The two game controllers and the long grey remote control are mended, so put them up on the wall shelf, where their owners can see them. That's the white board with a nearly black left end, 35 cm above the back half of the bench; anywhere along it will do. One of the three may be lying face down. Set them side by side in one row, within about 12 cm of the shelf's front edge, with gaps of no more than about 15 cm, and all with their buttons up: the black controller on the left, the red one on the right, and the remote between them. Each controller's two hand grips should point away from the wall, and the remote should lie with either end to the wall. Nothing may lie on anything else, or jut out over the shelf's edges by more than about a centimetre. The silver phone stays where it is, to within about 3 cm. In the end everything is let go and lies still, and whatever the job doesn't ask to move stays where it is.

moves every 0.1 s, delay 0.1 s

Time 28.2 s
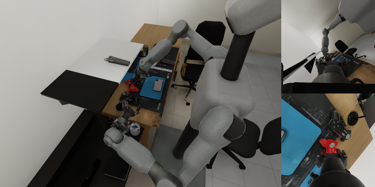C549 R476736473461592507413466464055e573605490 L490677392544500590566568468089e533677271

R501501500500500500460
R500500500500500500460
R500500500500500500460
R501500500
R500500500
R500500501
hold
R501498500e500498500
R502492498501498499490e500492499
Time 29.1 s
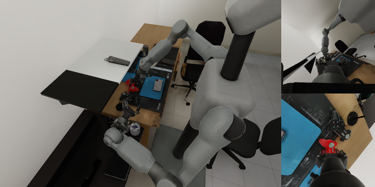C549 R476736473461592507413466464049e573604489 L490677392544500590566568468089e533677271

R503483496502496499490e501483497
R502471495503495499490e502474495
R505462496504494498490e504465492
R509455498506493497490e507458490
R514450501508493497490e512453488
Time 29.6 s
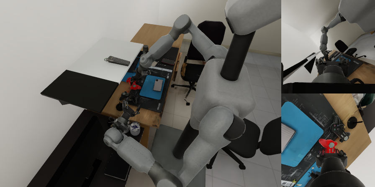C549 R480726471465593509415472456049e575594487 L490677392544500590566568468089e533677271

R520446505509493497490e517448485
R528444510509494496490e523445482
R535442516511496495490e530444479
R542440521512497495490e537445477
R548441523511498494490e544447474
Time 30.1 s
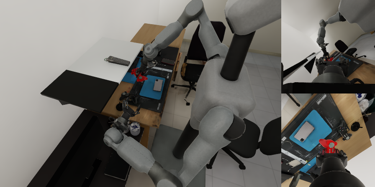C549 R496702476473594520417488445049e586570479 L490677392544500590566568468089e533677271

R554442526511501494490e549451472
R559444526511503495490e554457470
R563449523510504496490e558463469
R564454521509505496490e560470468
R564460517507506496490e559477469
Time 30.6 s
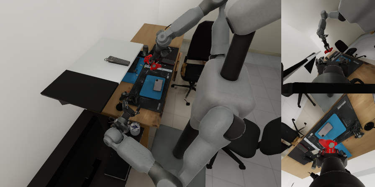C549 R527678487485592536415507447049e610549466 L490677392544500590566568468089e533677271

R562466513506507497490e558484470
R558472509505507498490e555490472
R552479505503506499490e549495474
R544484502502505499490e543499477
R535488500502505499490e534501482
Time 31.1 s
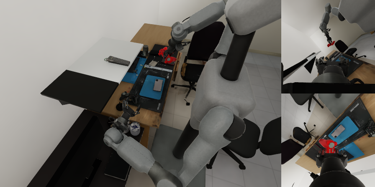C549 R556665491495590544411516458049e635543453 L490677392544500590566568468089e533677271

R525492499501504500490e525502487
R514495500e516501491
R506497501e507500495
R501498501
hold
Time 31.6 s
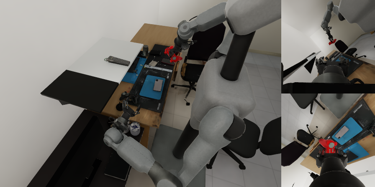C549 R565663491498589545409517462049e644543448 L490677392544500590566568468089e533677271

R499498501
R499498501
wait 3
R495497503501501501490e496499501
R481490510502502503490e488498505
R462481518504504505490e475496510
R443474523505506508490e463496515
R426471521504508511490e453498519
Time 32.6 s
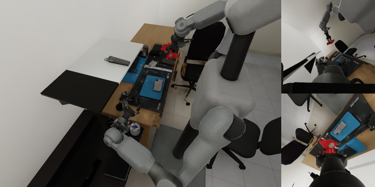C549 R555657496495587549407513467049e637542450 L490677392544500590566568468089e533677271

R414470517503509513490e446502522
R405472510500510515490e441507524
R403478501496512516490e438513526
R405485494492514516490e437519526
R411493488489515516490e439524525
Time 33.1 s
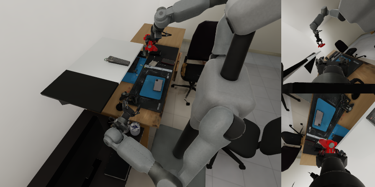C549 R511642503483583552402488487049e612545460 L490677392544500590566568468089e533677271

R421500485486516514490e444529523
R433507484484516512490e451531521
R445511486484515510490e458531518
R459512489485514508490e467528515
R471511492487511505490e477522511
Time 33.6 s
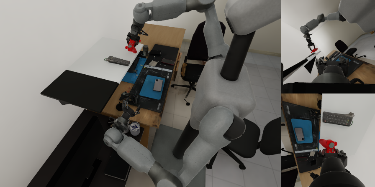C549 R477641496476589538408467519049e588557469 L490677392544500590566568468089e533677271

R484508496492507503490e486515507
R494505499496503501490e495507504
R499503500
hold
hold
